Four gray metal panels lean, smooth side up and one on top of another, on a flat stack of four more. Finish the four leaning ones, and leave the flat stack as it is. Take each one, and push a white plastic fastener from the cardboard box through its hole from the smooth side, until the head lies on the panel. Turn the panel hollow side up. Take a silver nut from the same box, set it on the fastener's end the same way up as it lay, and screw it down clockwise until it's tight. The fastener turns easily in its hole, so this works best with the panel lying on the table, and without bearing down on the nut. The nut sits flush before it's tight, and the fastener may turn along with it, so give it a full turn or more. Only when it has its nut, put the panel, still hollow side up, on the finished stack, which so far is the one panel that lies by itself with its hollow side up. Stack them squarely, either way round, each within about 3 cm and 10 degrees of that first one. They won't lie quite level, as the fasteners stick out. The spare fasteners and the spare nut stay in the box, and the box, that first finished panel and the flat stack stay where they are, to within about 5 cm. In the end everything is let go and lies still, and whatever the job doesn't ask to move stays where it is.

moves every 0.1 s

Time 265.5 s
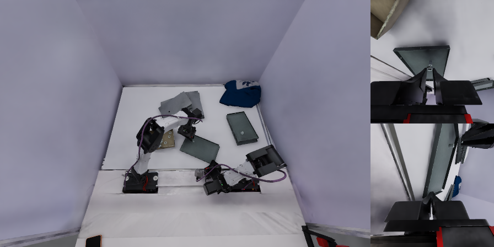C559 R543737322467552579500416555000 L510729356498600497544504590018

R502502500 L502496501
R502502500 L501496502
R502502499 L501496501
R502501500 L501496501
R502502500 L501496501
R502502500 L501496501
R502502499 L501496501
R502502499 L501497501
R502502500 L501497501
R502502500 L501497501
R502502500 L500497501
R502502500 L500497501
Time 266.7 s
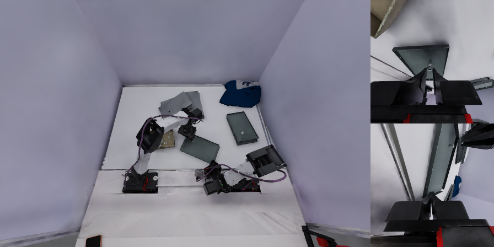C559 R543737322467552579500416555000 L511729356498600497544503590018

R502502500
R502502500
R502501499
R502501499
R502502500
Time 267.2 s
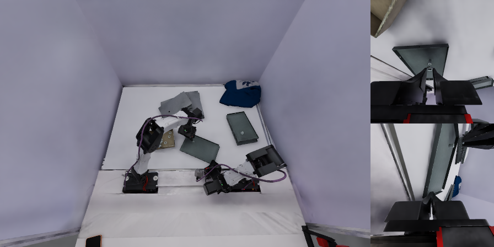C559 R543737322467552579500416555000 L511728356498600498544503590018

R502502500
R502502500
R502502499 L504502498501501499490
R502502500 L507504497502501498490
R502501500 L509505496503501498490
R502501500 L508506495
R502502499 L503510494
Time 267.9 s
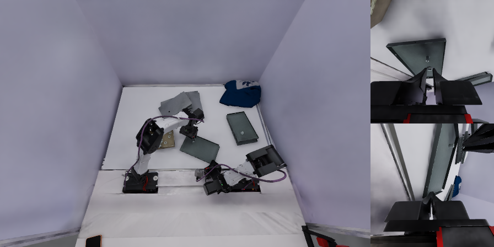C559 R543737322467552579500416555000 L515727356502600501546498589018

R502502499 L499514495500500501490
R502501500 L497517495
R502502500 L497517495
R502502500 L497514496
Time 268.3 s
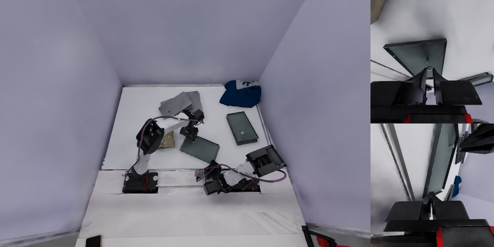C559 R543737322467552579500416555000 L515729356503600502545497589018

R502501499 L497512496
R502502500 L496511495
R502502500 L495511495
R502502500 L495511494
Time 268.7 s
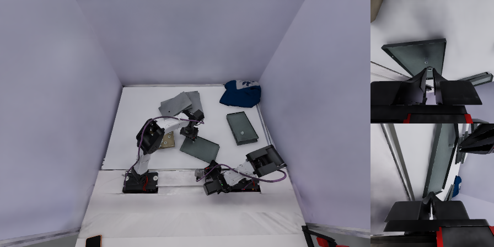C559 R543737322467552579500416555000 L515730356503600502545497589018

R502502499 L496510495
R502501499 L498506497
R502501500 L499504499
R502502500 L499503500
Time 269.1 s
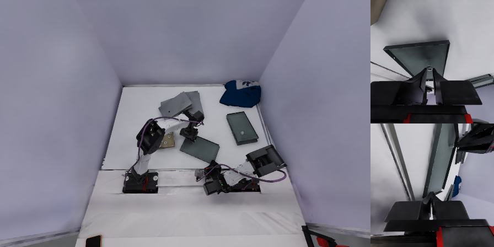C559 R543737322467552579500416555000 L514731355501600502546498589018

R502502500 L499503500
R502502499 L499503500
R502502500 L499503500
R502502500 L499503500
R502502500 L499503500
R502501499 L499503500
R502501499 L499502500
R502502500 L499502500
R502502500 L499502500
R502502500 L499502500
R502502499 L499502500
R502502499
R502501500
R502502500
R502502500 L499503499
R502502499 L499506498499500501490
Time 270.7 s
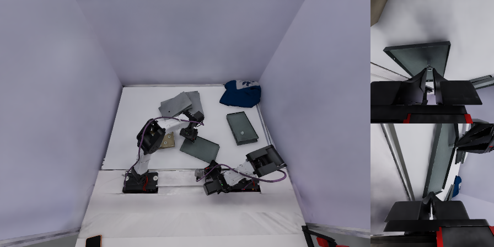C559 R543737322467552579500416555000 L514732355501600501546499589018

R502502500 L499507498
R502502500 L500504499
R502502500
R502502499
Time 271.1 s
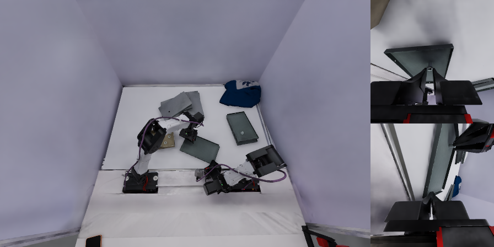C559 R543737322467552579500416555000 L513734354500600500546500589018

R502501499 L502499500
R502501500 L502501500499500500490
R502502500 L501503500
R502502500 L501504500
R502502499 L501505500499500501490
R502502500 L502505500
R502502500 L502505500
R502501500 L502504500
R502501499 L502504501
R502502499 L502504500
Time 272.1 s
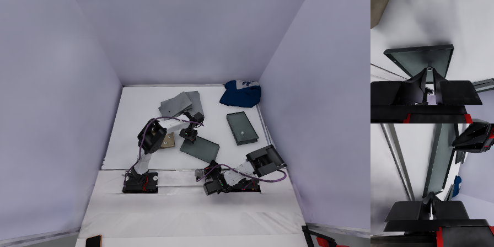C559 R543737322467552579500416555000 L513734354499600500546501589018

R502502500 L501504500
R502502500 L501504500
R502502500 L501503501
R502501499 L501498501
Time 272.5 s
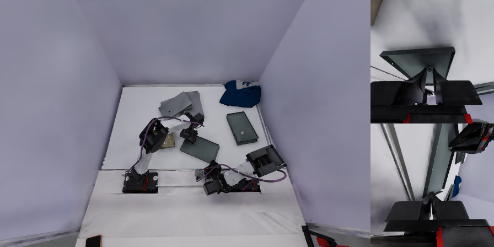C559 R543737322467552579500416555000 L514737354498600498546502589018

R502502500 L501494502
R502502500 L501494501
R502502500 L501494501
R502502499 L501494502
R502502499 L501494502
R502502500 L501494501
R502502500 L501495501
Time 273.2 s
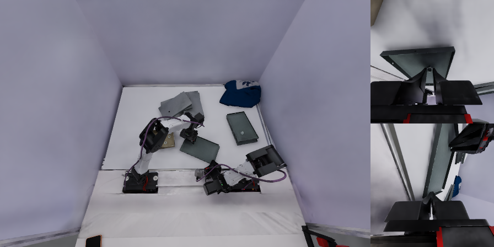C559 R543737322467552579500416555000 L514737354498600498546503589018

R502502500 L501496501
R502502499 L501496501
R502502499 L501496501
R502502500 L501496501
R502502500 L501496501
R502502500 L500497501
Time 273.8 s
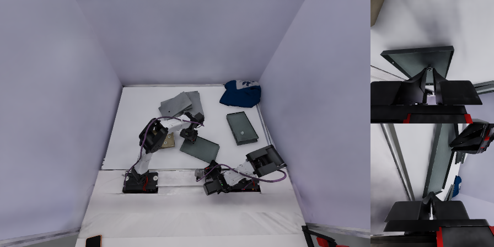C559 R543737322467552579500416555000 L514736354498600499546502589018

R502502499
R502502500
R502502500
R502502500 L501501500
R502502499 L501503500
R502502499 L501506500
R502502499 L501509500
R502502500 L500510500499513500490
R502502500 L500512500499525500490
R502502500 L500513500499537500490
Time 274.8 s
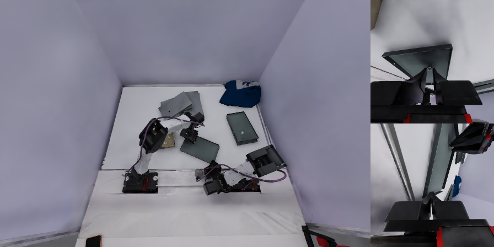C559 R543737322467552579500416555000 L514735354499600500555500584018

R502502500 L501515501499543501490
R502502499 L499520500498546502490
R502502499 L499523500497548502490
R502502499 L499522500497549502490
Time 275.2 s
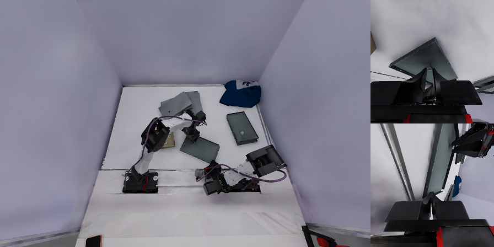C559 R543737322467552579500416555000 L515735354500600501583500556018

R502501500 L499522500497549502490
R502502500 L499522500498549502490
R502502500 L500521500498549502490
R502502500 L500522499498549502490
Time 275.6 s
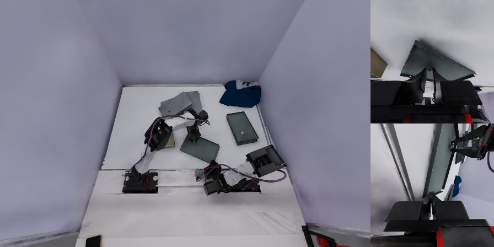C559 R543737322467552579500416555000 L515736355500600500599500516018

R502502499 L500522499498550502490
R502502499 L500523499498550502490
R502502499 L500524500498550502490
R502502500 L500523500498550502490
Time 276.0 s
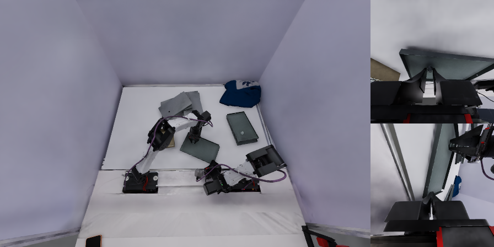C559 R543737322467552579500416555000 L515737354499600500596501472018

R502502500 L501524500498550502490
R502502500 L501523499498550502490
R502501500 L501523500498549502490
R502502499 L500523500498549502490
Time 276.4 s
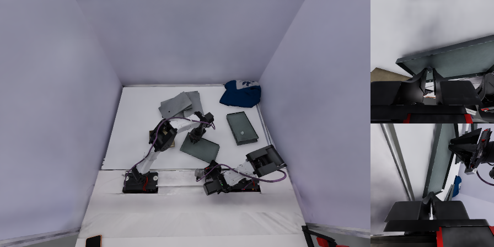C559 R543737322467552579500416555000 L515737354499600500576501434018

R502502499 L501523499498550502490
R502502499 L501523499498550502490
R502502500 L500525499498550502490
R502502500 L500527499498550502490
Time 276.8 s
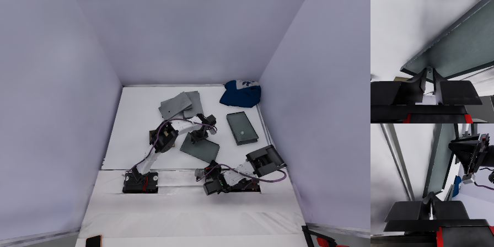C559 R543737322467552579500416555000 L515737354499600501541501409018

R502501500 L500528499497550502490
R502502500 L500527499498550502490
R502502499 L500526499498550502490
R502502499 L500525498498550501490
